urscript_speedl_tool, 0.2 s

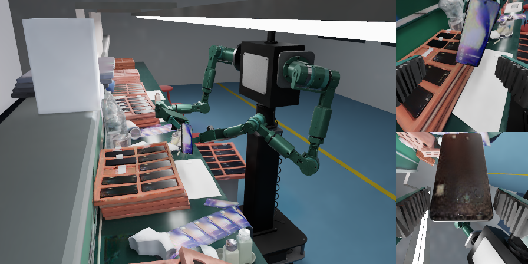R -69 554 1578, 52 22 -82, 71 43 56, 76. L 14 555 1411, -67 43 61, 72 18 67, 80. Camera 841, 0 34 94, 100 0 0

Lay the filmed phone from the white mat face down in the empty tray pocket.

speedl(in_tool([-0.011, -0.085, -0.015, -0.26, 0.53, -0.39]), a=5) # right
rq_move(63) # right
speedl(in_tool([0.000, 0.000, 0.000, 0.00, 0.00, 0.00]), a=5) # left
rq_move(0) # left
